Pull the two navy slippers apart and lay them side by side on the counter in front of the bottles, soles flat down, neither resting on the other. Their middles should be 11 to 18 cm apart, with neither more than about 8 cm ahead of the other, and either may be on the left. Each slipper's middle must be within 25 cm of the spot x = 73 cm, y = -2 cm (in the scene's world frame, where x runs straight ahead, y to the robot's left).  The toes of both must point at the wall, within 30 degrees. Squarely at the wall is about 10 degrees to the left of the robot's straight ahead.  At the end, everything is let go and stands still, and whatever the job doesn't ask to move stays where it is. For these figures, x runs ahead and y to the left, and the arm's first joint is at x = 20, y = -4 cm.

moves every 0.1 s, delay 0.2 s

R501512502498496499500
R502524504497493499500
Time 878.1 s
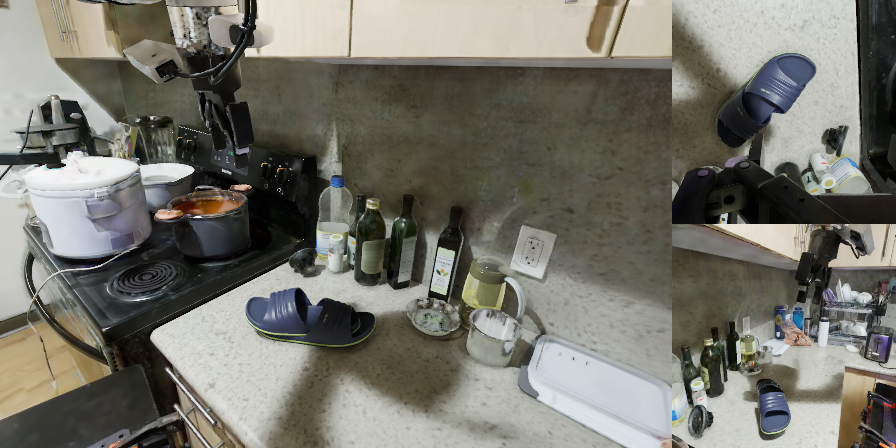C524 R457536393501598519439486578087e391470278

R504547507494485497500
R507566510491479495500
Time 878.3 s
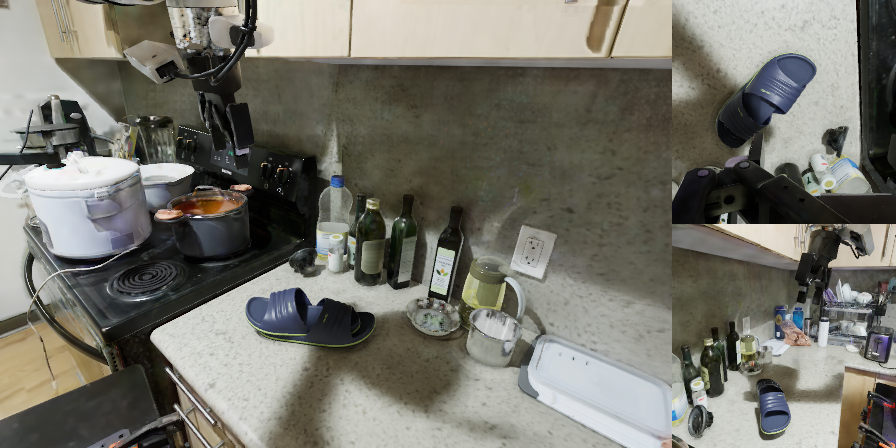C524 R457539393501598518437487576087e392470279

R509581513489474493500
R510589515488472492500
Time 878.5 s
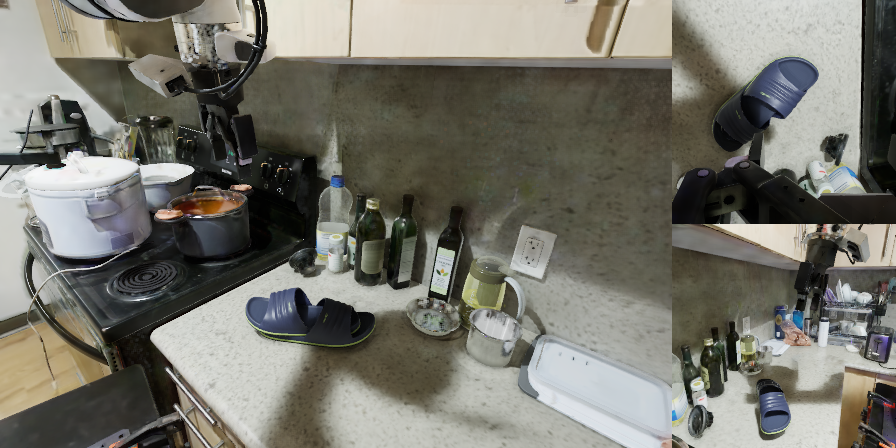C524 R458549394502599514429491570087e395469282

R511591518488470491500
R512591521488469490500
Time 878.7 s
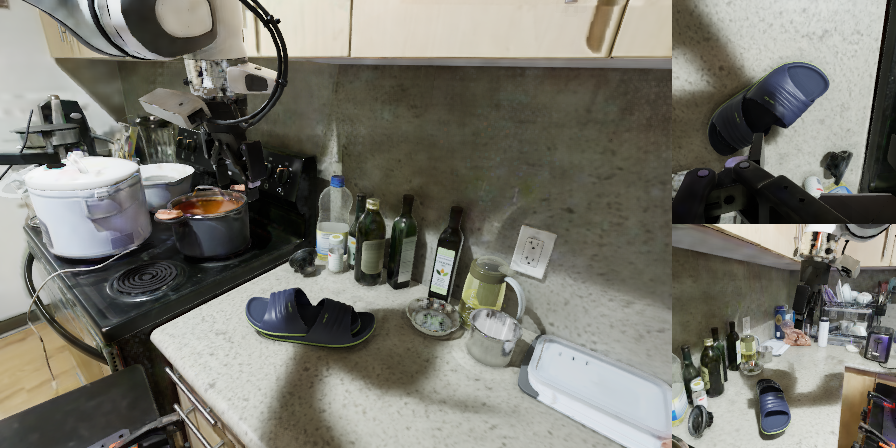C524 R459562396504600508420498560087e400467288

R515589527488467489500
R517587532489467489500
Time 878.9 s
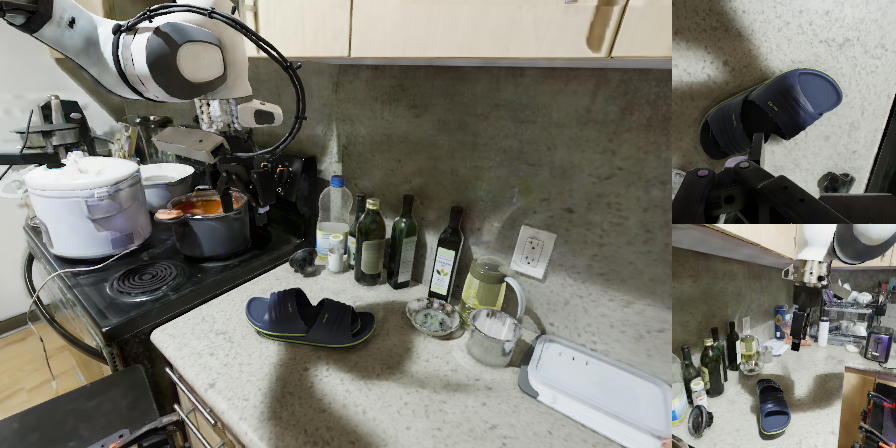C524 R461572398507600504414504551087e404467294

R520578538490468489500
R523569544491469490500
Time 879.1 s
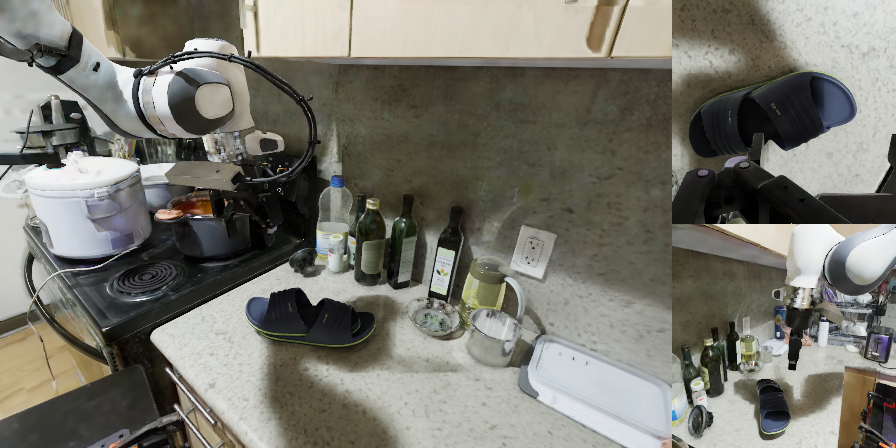C524 R462585401514599500408513536087e411467303

R522551542494476491500
R520538538496482493500
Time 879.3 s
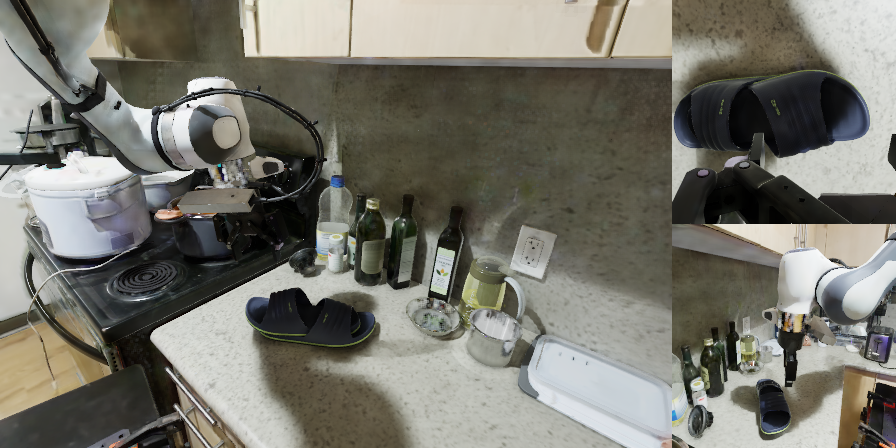C524 R465599406521598497404521516087e420470314

R514521527498490496500
R510509518500495497500
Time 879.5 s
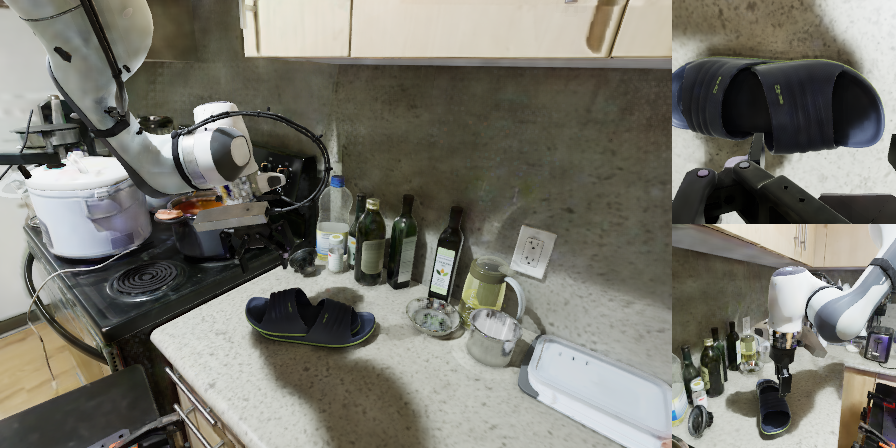C524 R467604410523597497403523508087e424472319

R507500511
R506496507
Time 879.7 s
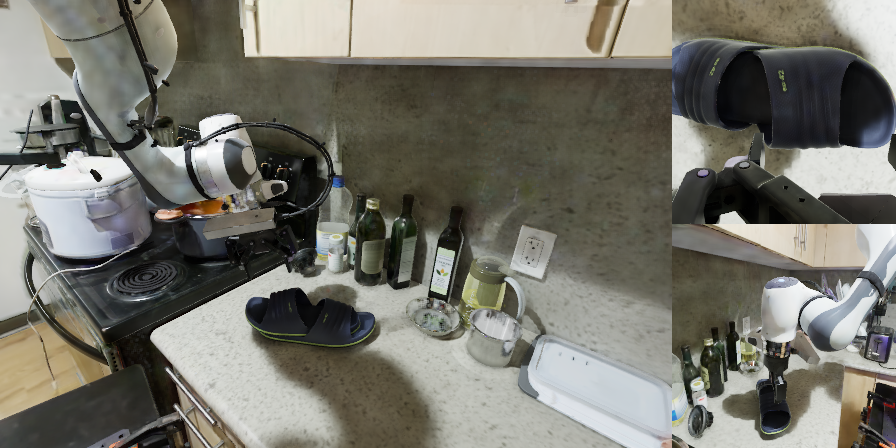C524 R468607413524597497403524504087e428474323

R505496504
R504496504
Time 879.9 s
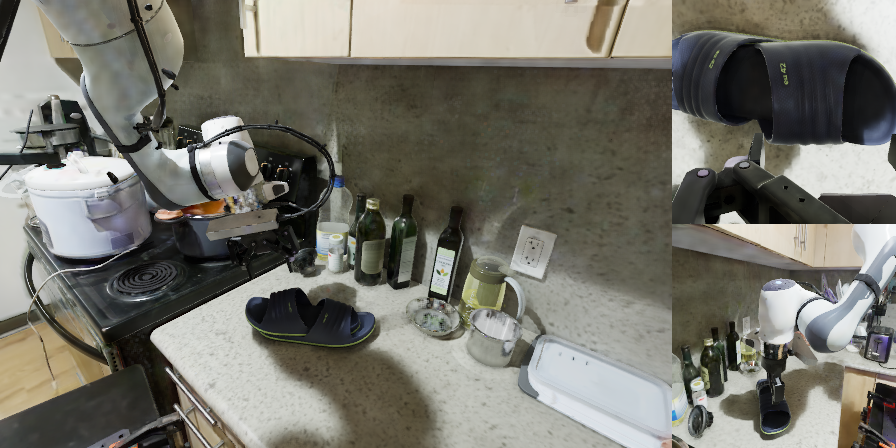C524 R468607414524597497403524503087e428474323

R503497503
R502498502
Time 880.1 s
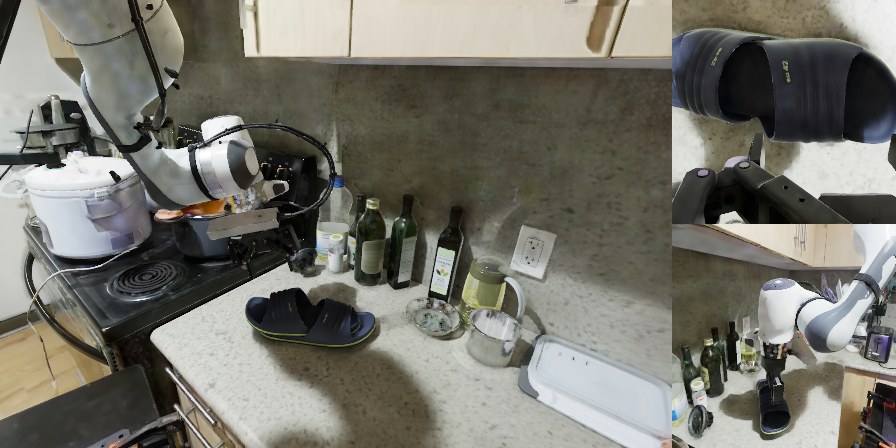C524 R469607414525597498403525503087e428474323

hold
hold
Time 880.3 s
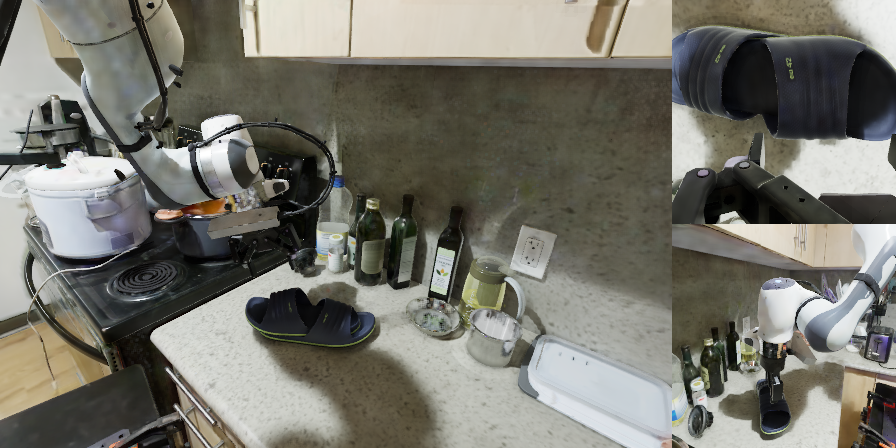C524 R469606415526597498403526503087e428474323

hold
hold
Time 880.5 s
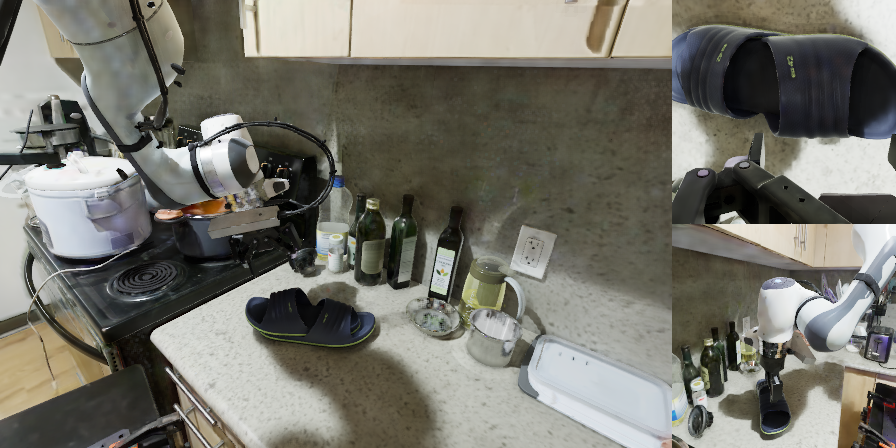C524 R469606415526597498403526504087e428474323

R503514499
R507527498
R509540498
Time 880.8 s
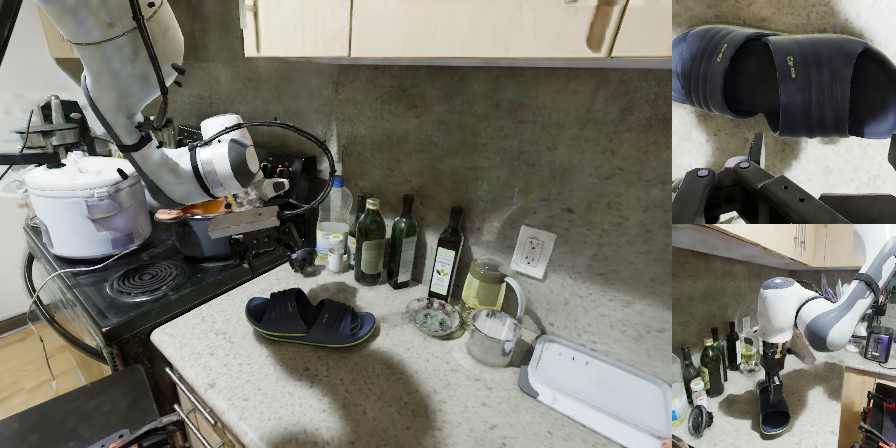C524 R470607415527596498404527504087e428474324

R510548498
R508545499
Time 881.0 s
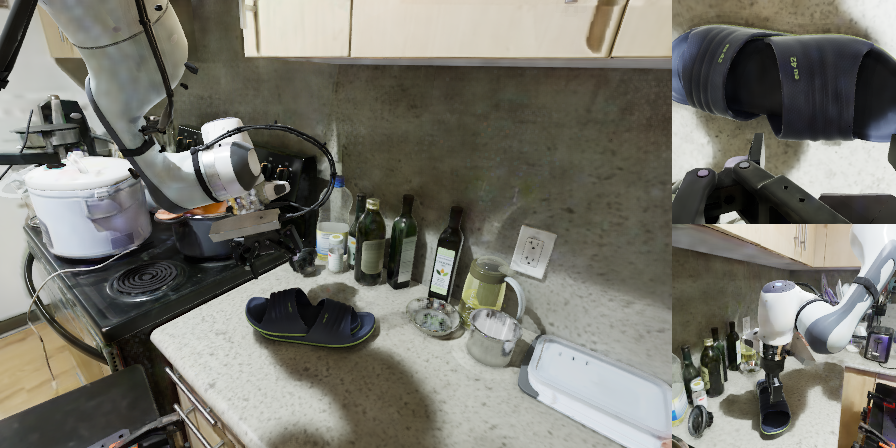C524 R471610414527596498404527504087e430475326

R507539501
R505524504
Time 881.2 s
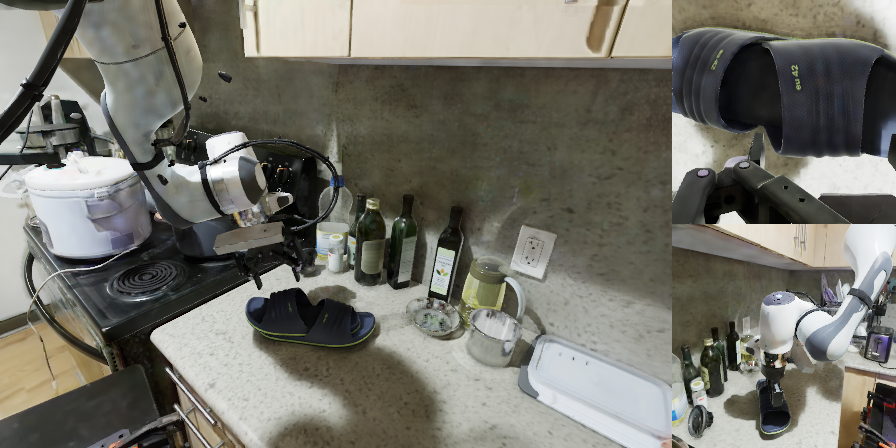C524 R473619413526596498404526503087e434478329

R503512505
R501504505
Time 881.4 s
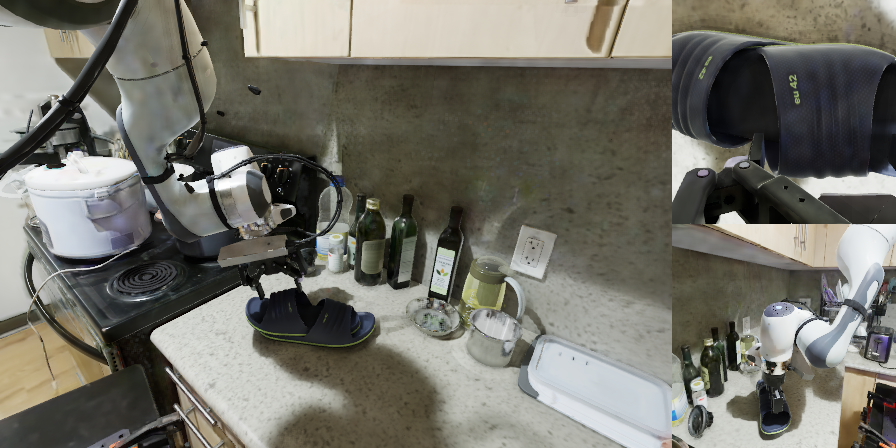C524 R474623413526597498403526504087e436480332

R500500504
R500500503
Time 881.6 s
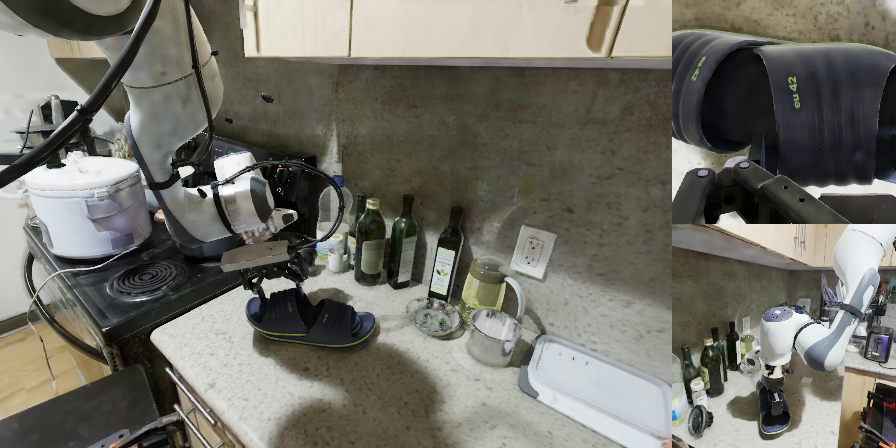C524 R474624413526597498403526504087e436481332

hold
hold
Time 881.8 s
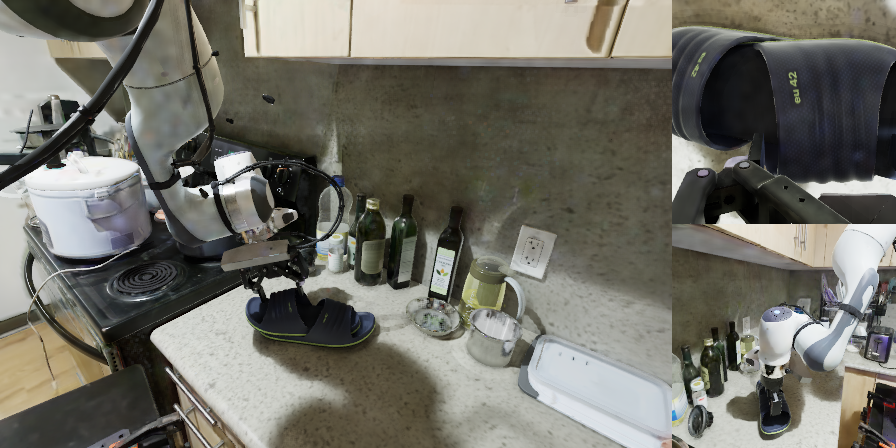C524 R474623414526597498404526504087e436481332

hold
hold
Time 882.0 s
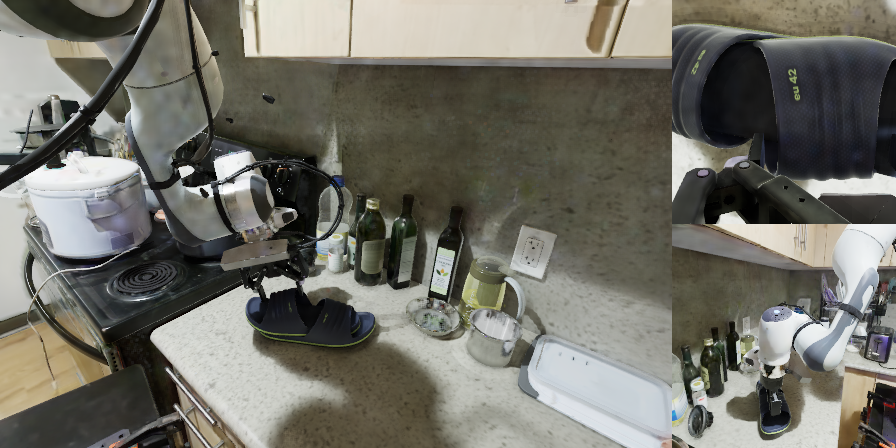C524 R474623414526597498404526504087e436481332

hold
hold
hold
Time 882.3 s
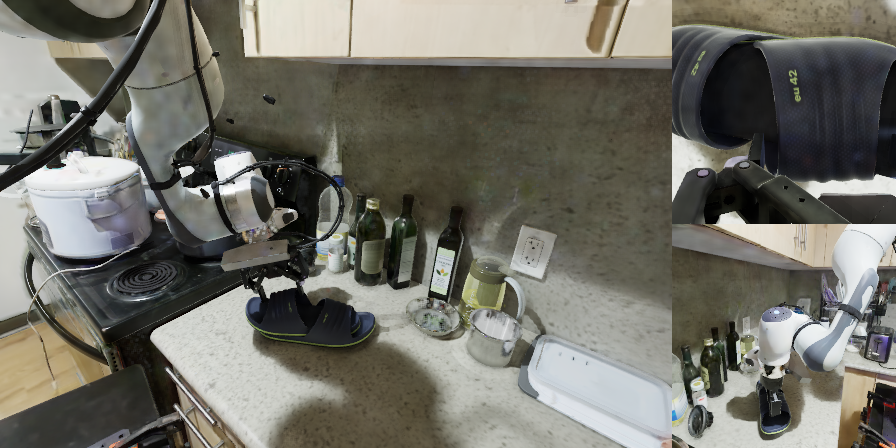C524 R474624414526597498403526504087e436481333

hold
R500500500500500500460
R500500500500500500460
R500500500500500500460
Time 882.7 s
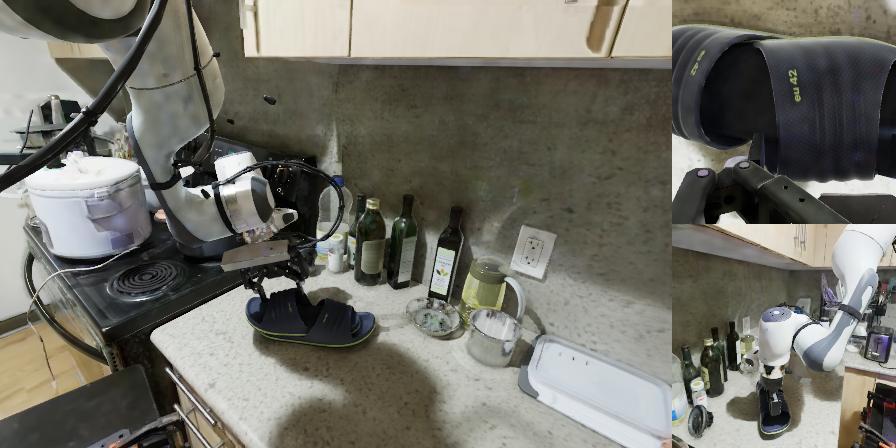C524 R474624414526597498403526504080e436481333

R500500500500500500460
R500500500500500500460
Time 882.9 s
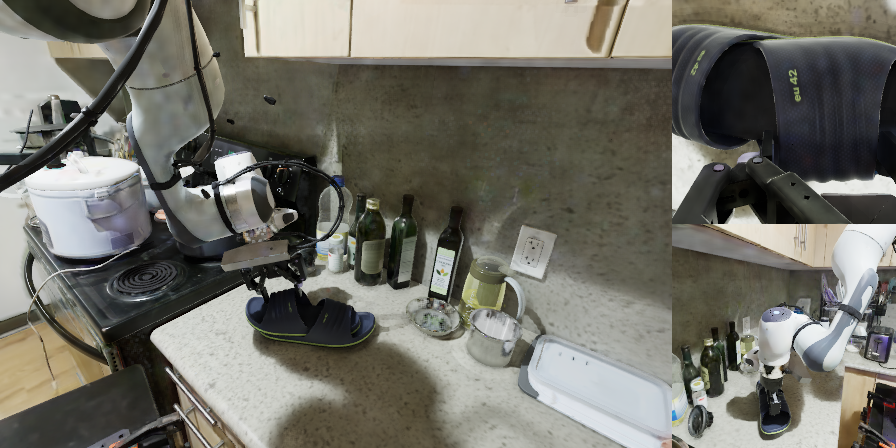C524 R474624414526597498403526504062e436481333

R500500499500500500460
R500500499500500500460
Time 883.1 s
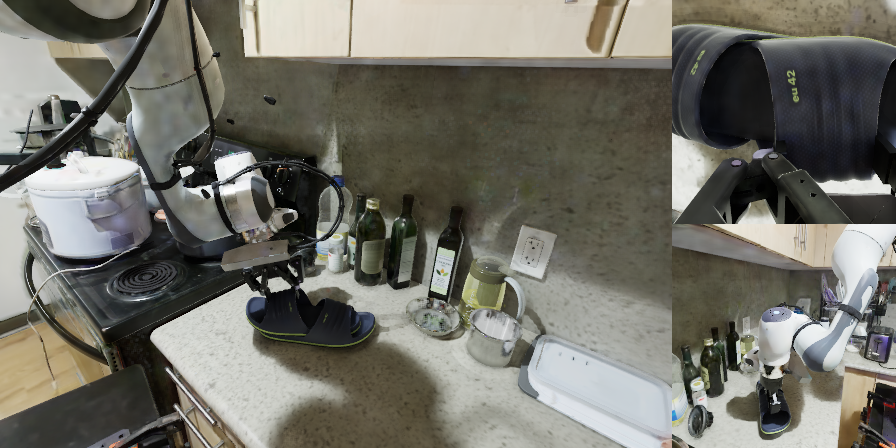C524 R474624414526597498403526504059e436481333

R500500499500500500460
hold
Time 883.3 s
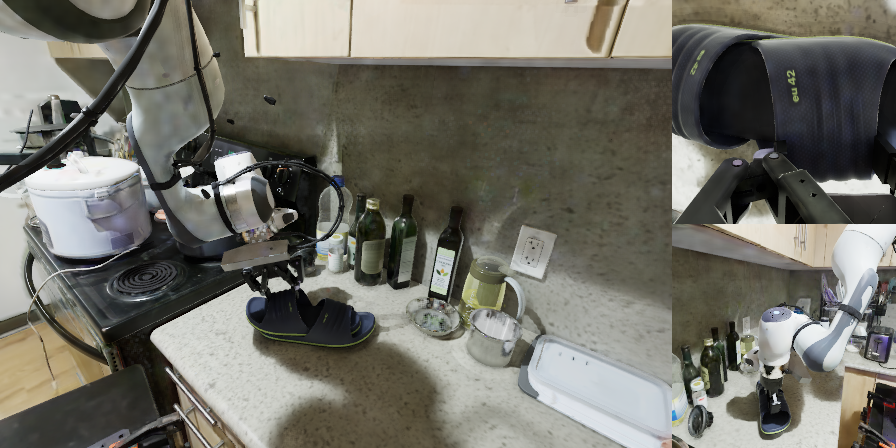C524 R474624414526597498403526504058e436481333

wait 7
R491498500
R481496501
R467494502
R453492503
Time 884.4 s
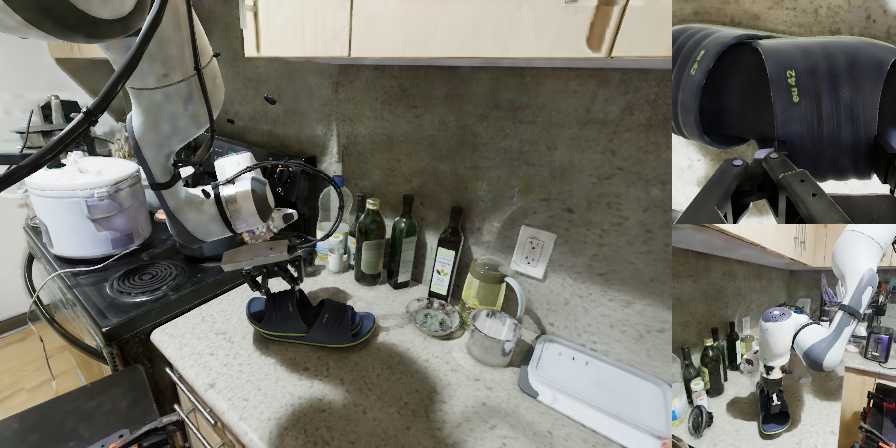C524 R474624414526597498404526504058e436481333

R440491502
R432490501
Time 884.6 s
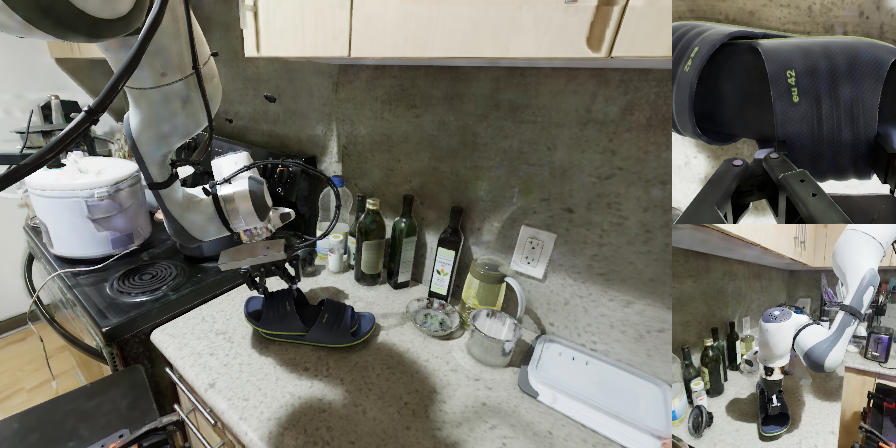C524 R470623416526596499404526504058e435481333

R431486499
R434482497
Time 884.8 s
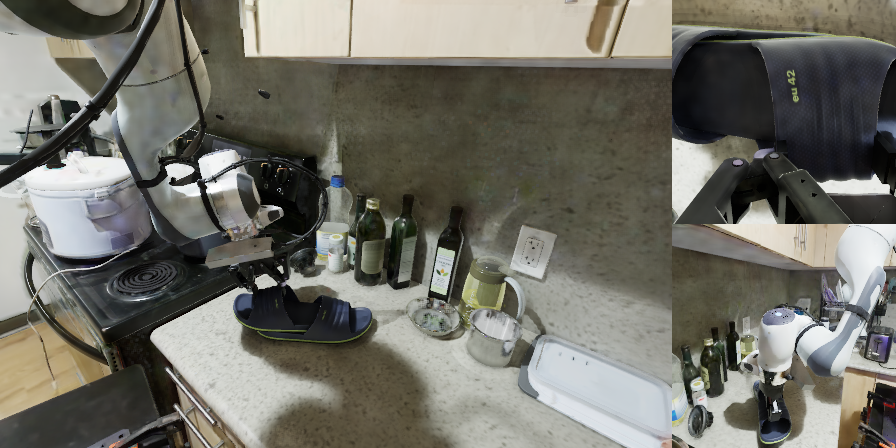C524 R458623417526597500403526503058e431480333

R446481496
R458481494498502500490
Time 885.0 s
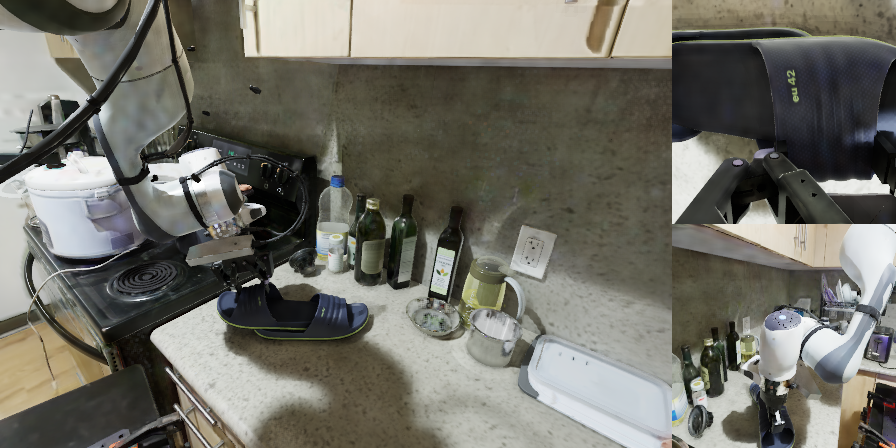C524 R451622418526597500403526503058e429479333

R477484492497502500490
R489487491497502500490
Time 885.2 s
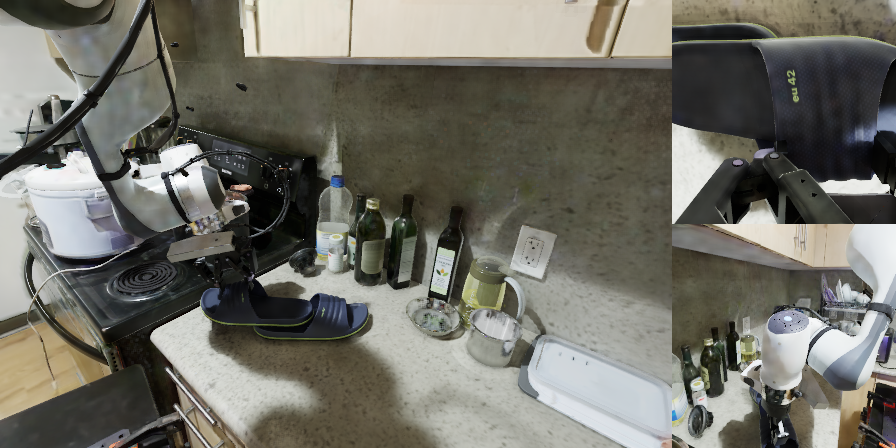C524 R443621419525597500403525503058e426478333

R496490491497502500490
R498492491
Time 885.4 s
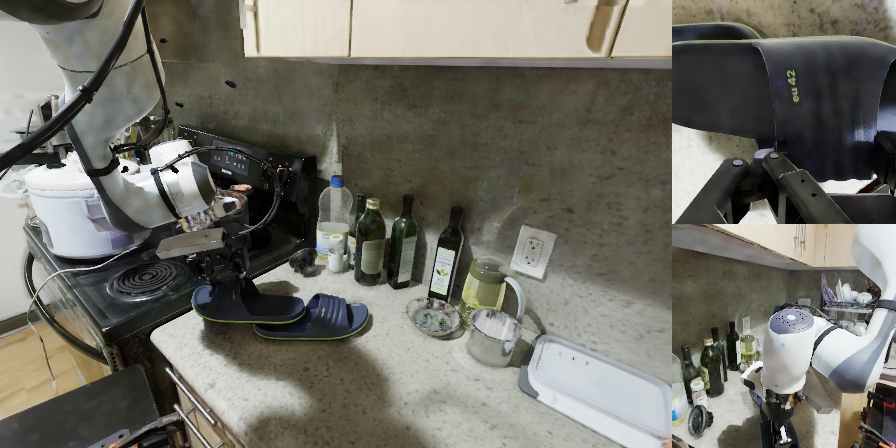C524 R441619419525597500403525503058e425477332

R497492491
R497492493
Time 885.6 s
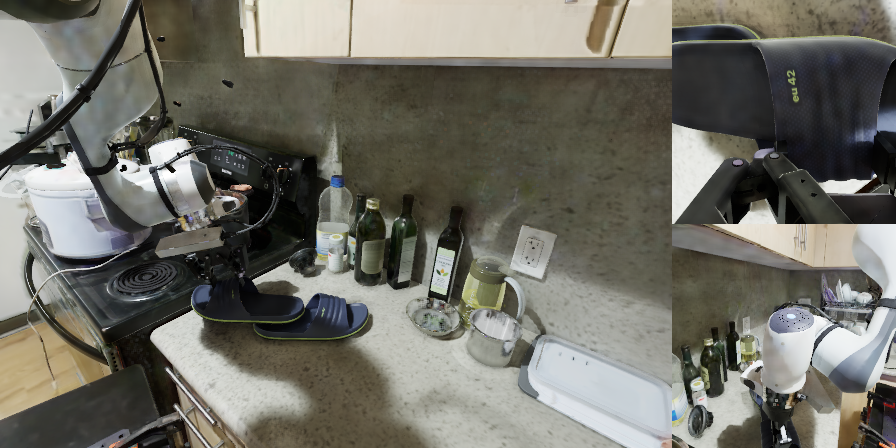C524 R441619419525597499403525504058e425477332

R498493495
R499496497
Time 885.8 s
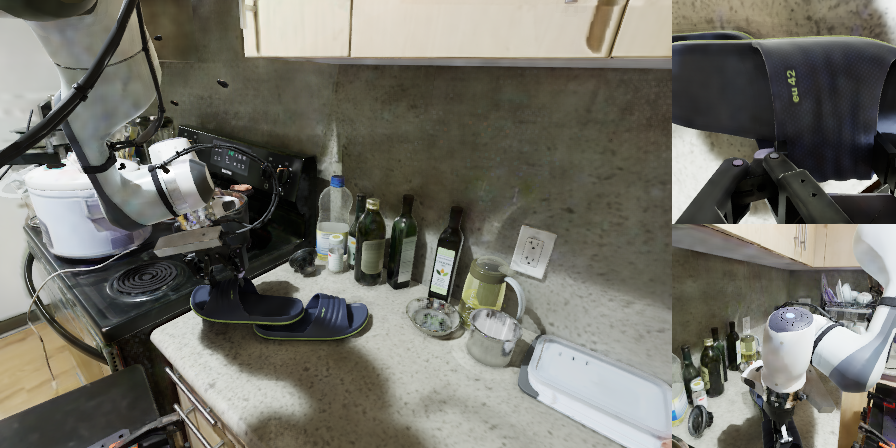C524 R440618417525597498403526505058e424476331

hold
hold
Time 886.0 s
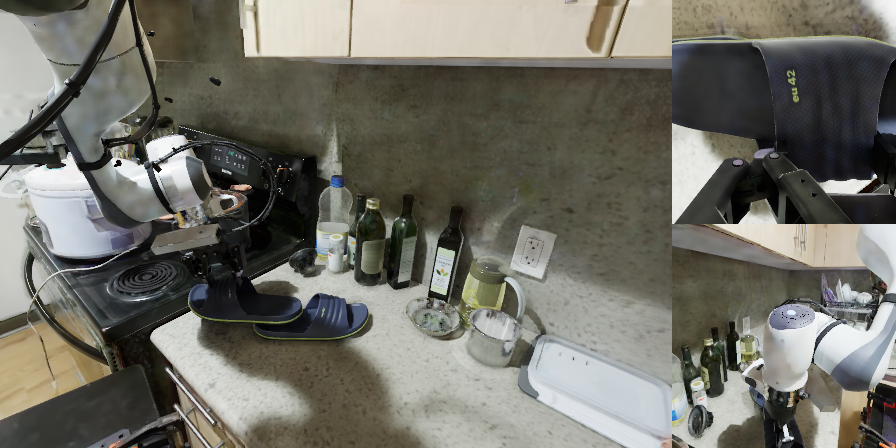C524 R440617417526597497403526504058e424476330

R501502501
R501502502
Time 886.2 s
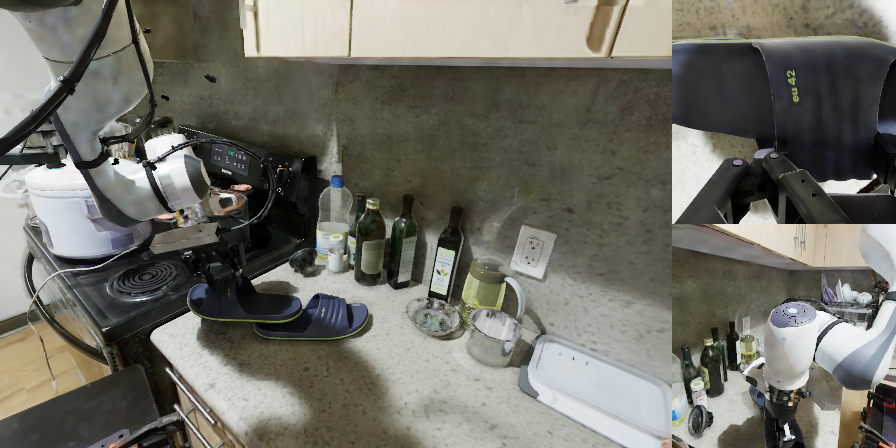C524 R440617416526597497403526504058e424476330

R501502502
R500502502
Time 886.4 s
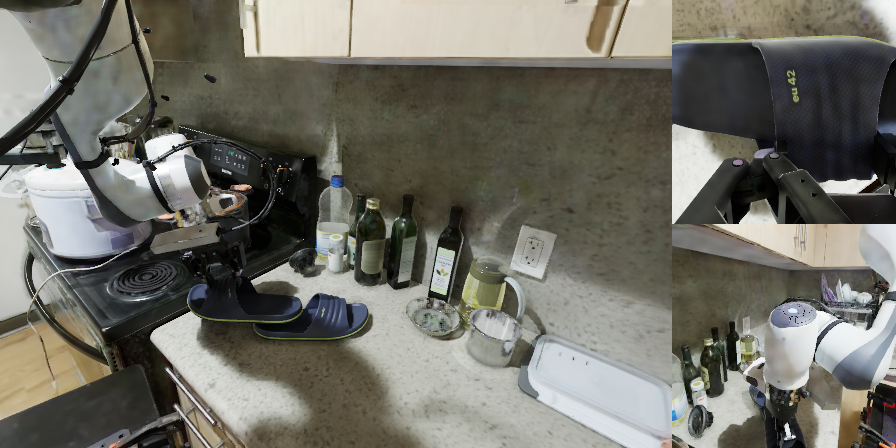C524 R440617416526597497403526504058e424476330

R499502502
R499502502
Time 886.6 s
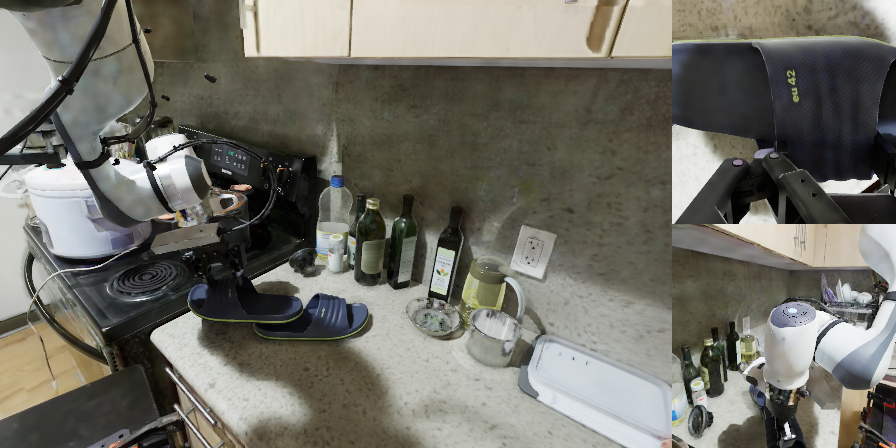C524 R440617416526597497403526504058e424476330

R499502502
R500502502
R500502502
R504499500501507500490
R507496499501514500490
R515490496501527499490
R521485493501537498490
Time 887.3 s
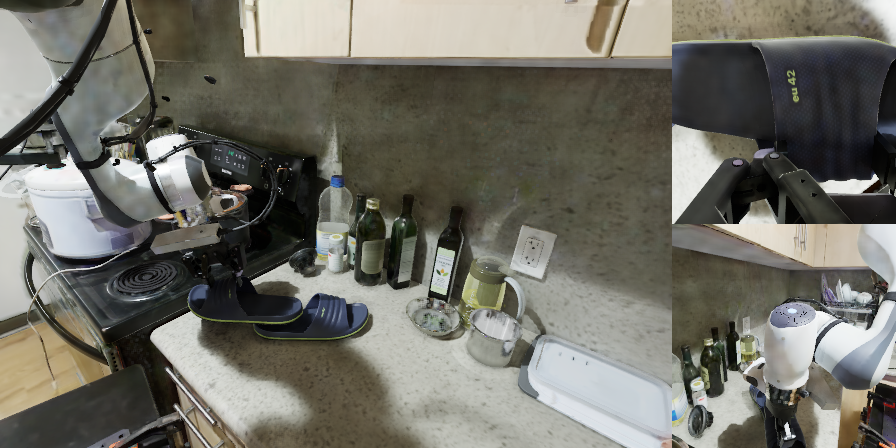C524 R441617416525597496403525507058e424476330

R528480491500544497490
R532477488500548497490
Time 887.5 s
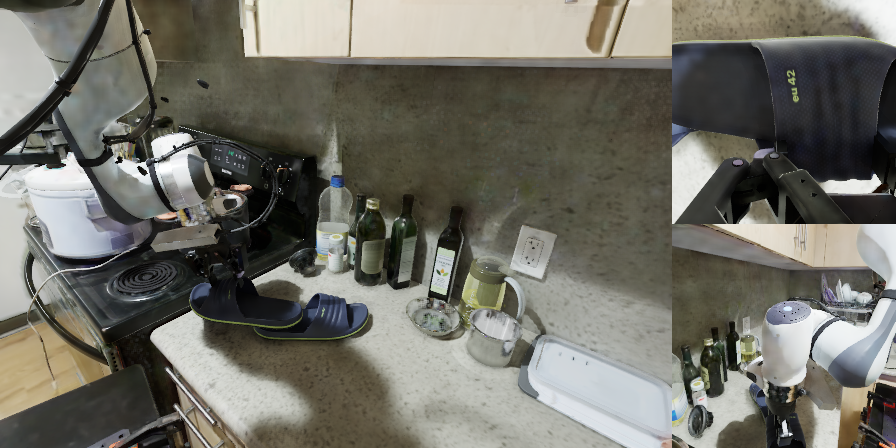C524 R444616415523597491407524527058e424476330

R538477485500551497490
R543477482500552496490
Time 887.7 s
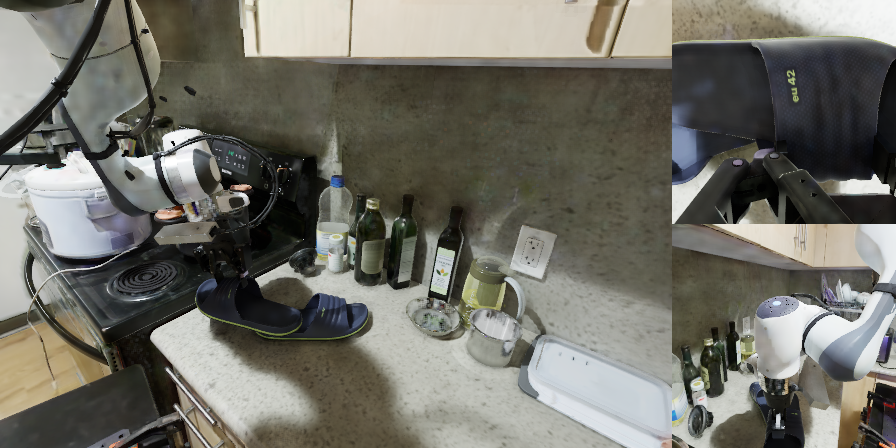C524 R447614414521597487413525542058e425476329

R551480478499552496490
R556482475499553496490
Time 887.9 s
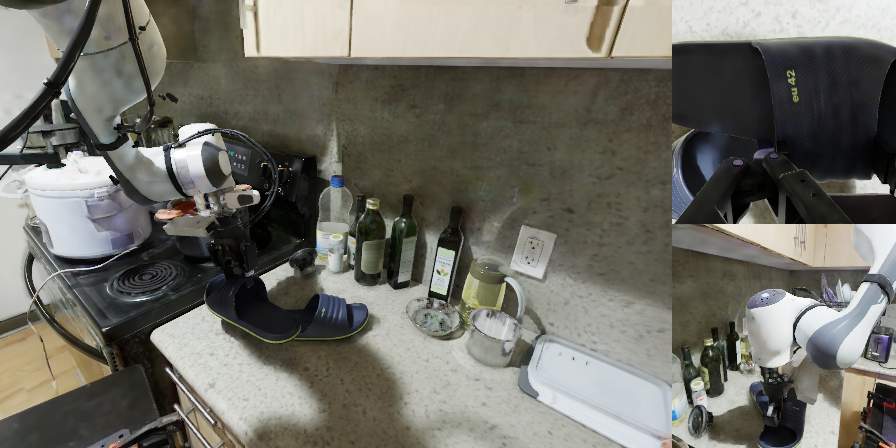C524 R455611411517597481431526567058e426476328

R565484472499553497490
R571487469498553497490
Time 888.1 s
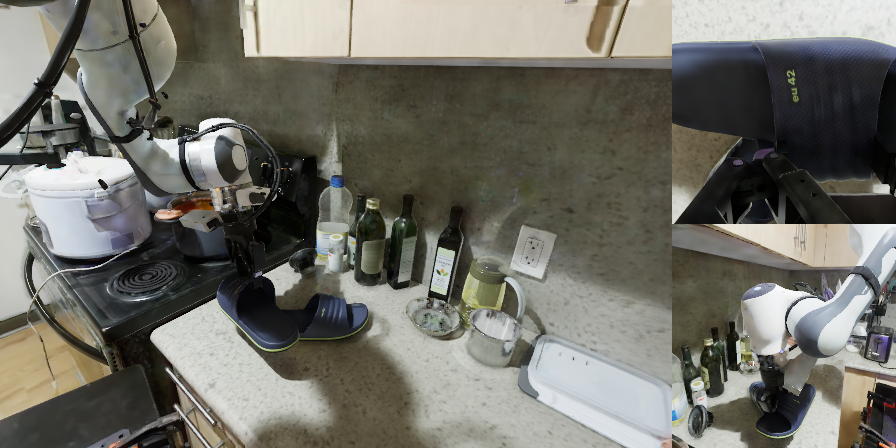C524 R463608407512596477450526583058e428476328

R578490467498550498490
R581494467498548498490
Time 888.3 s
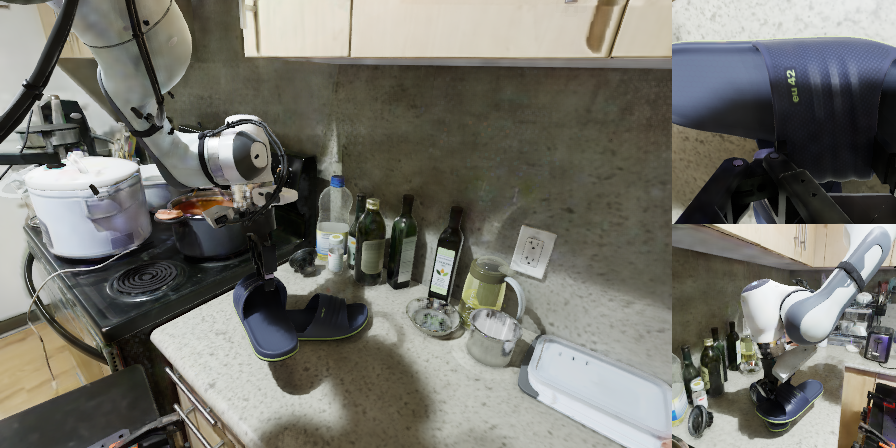C524 R474606402507596474473527593058e431476326

R582499468497545499490
R582502468497544499490
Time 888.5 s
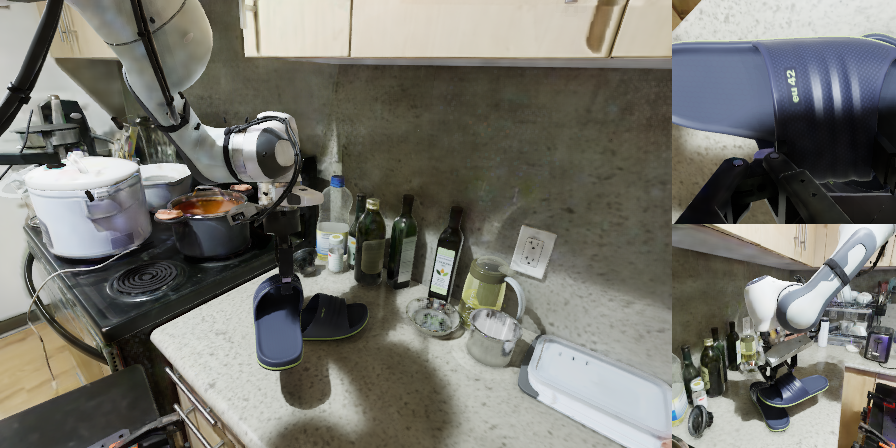C524 R483605397502596473490527596058e433476326

R583503470497542499490
R583504471497542499490
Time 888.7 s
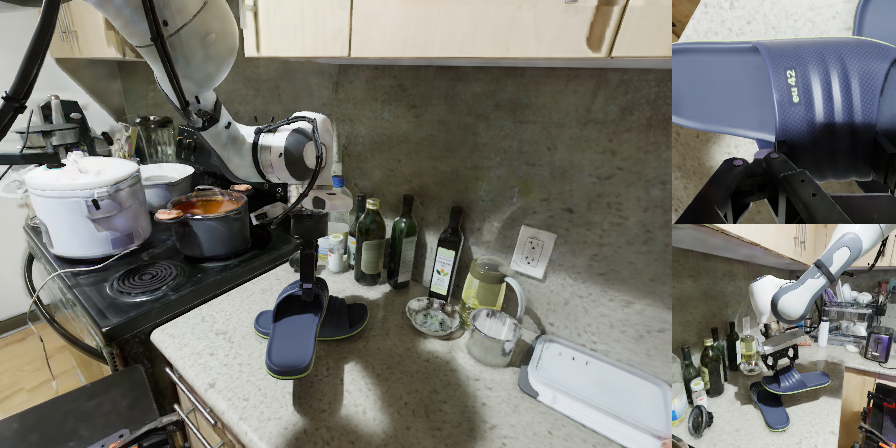C524 R499605390495596473515527595058e439479326

R577505474496538499490
R571507477496535500490
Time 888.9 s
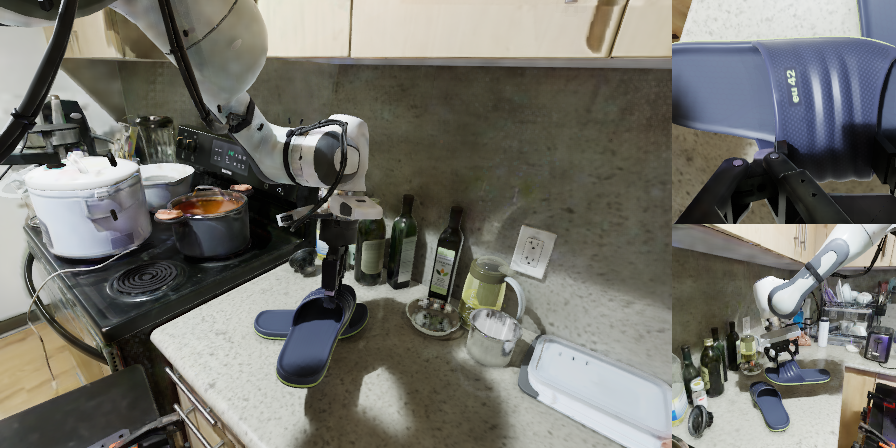C524 R508605386491596474529527592058e443481326

R549514487496525500490
R529522495497517500490
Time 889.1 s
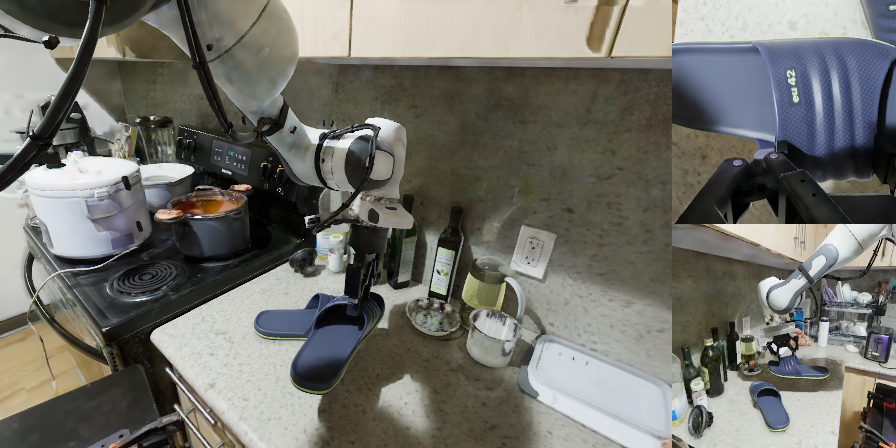C524 R522606380486596476547528584058e450485327

R512526501497510500490
R504526504497506500490
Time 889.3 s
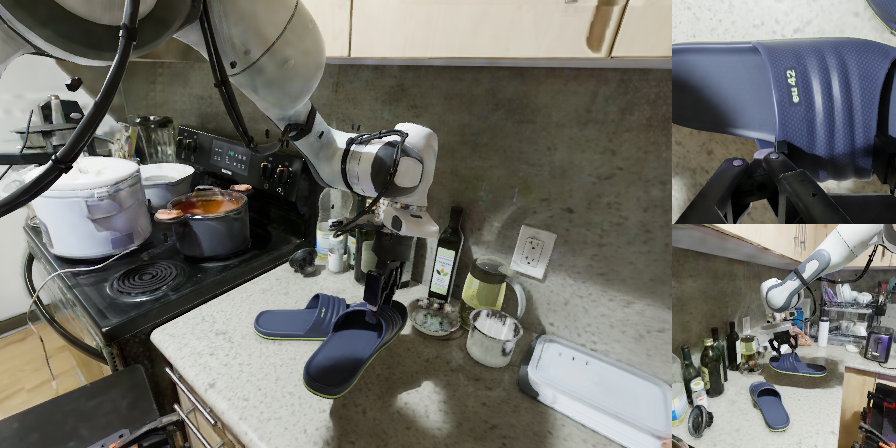C524 R526609379484596477553528580058e453488329

R503524504497504499490
R504523504498503498490
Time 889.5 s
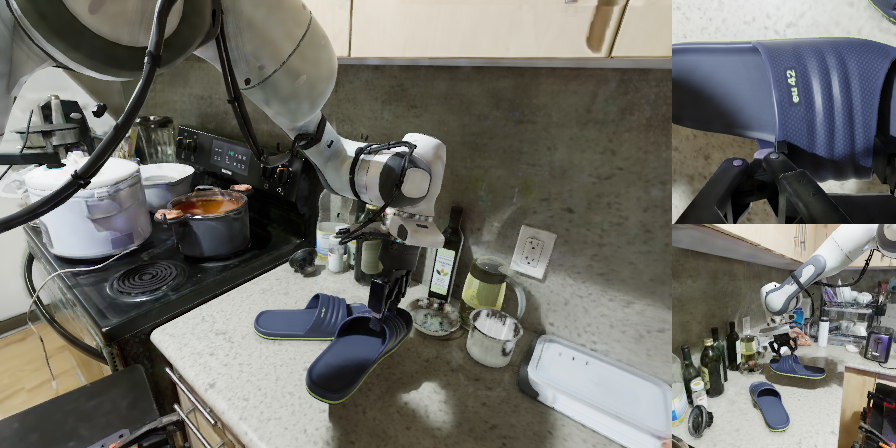C524 R526613379482595476554530579058e455490330

R505523504498503497490
R505524504498503497490
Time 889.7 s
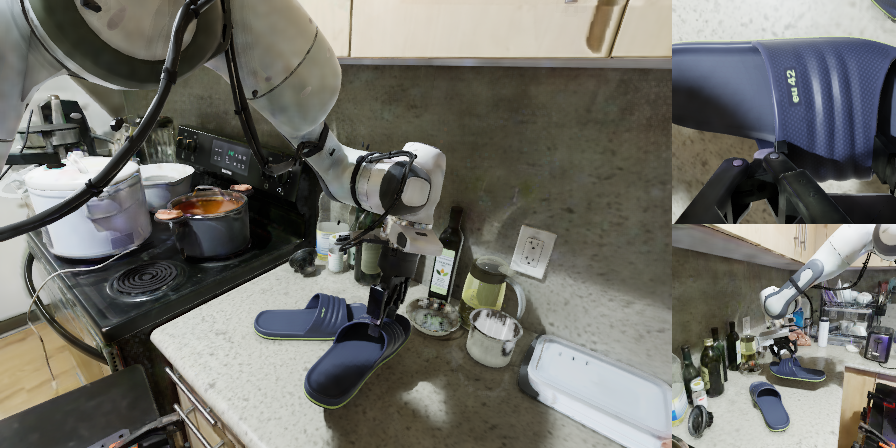C524 R526616379482595476554530579058e456491331

R505524503498503497490
R505525503499503497490
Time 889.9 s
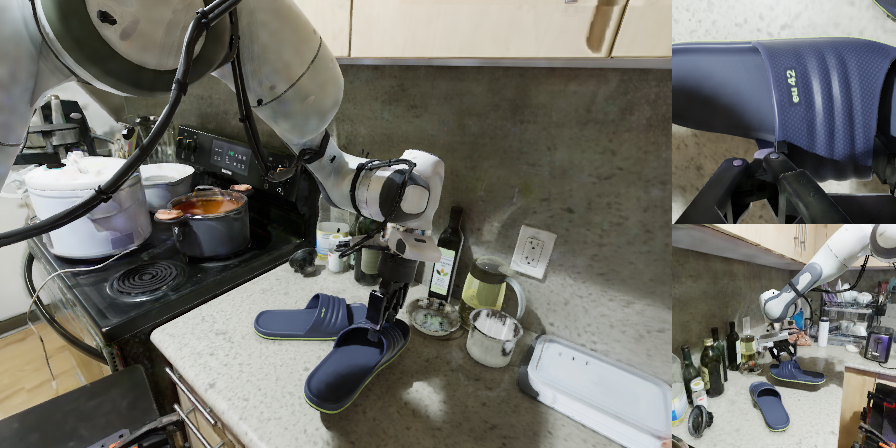C524 R526618379482595476554530579058e457492332

R505524502499503497490
R505524502499503497490
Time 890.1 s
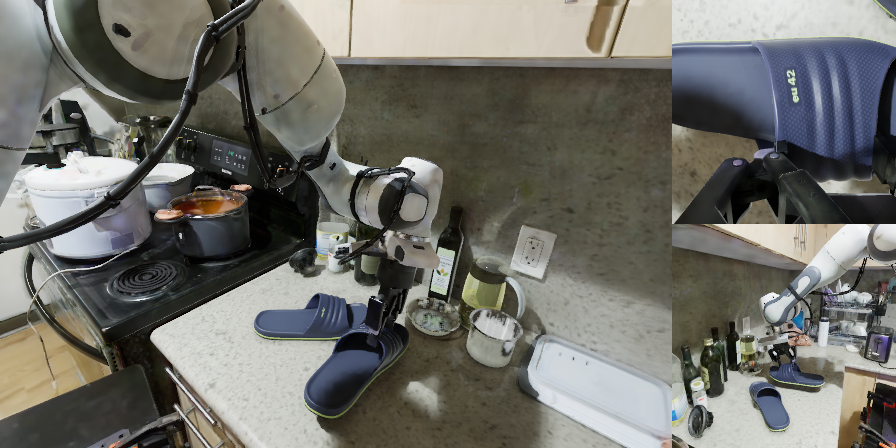C524 R526623379482595476554530579058e458494333

R504517501498503498490
R504510501498503498490
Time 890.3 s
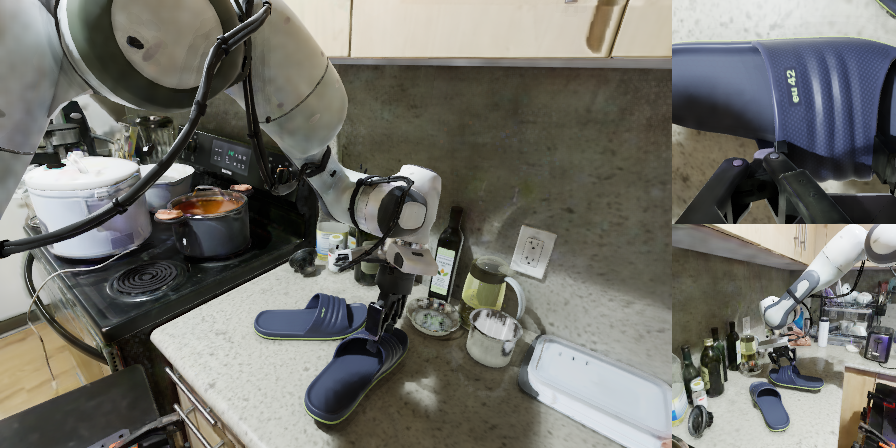C524 R526626379482595476554530579058e459496334

R505504502498503497490
R506501502499503497490
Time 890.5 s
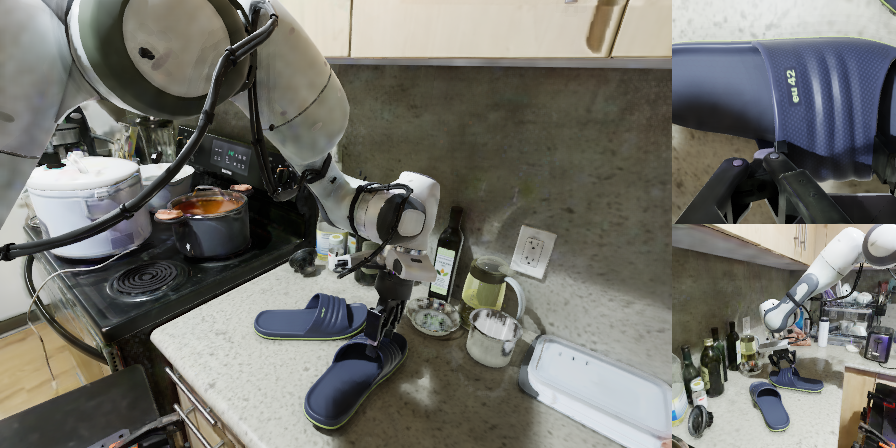C524 R525628379481595476554531578058e459496334

R505500502499503497490
R504501501499502498490
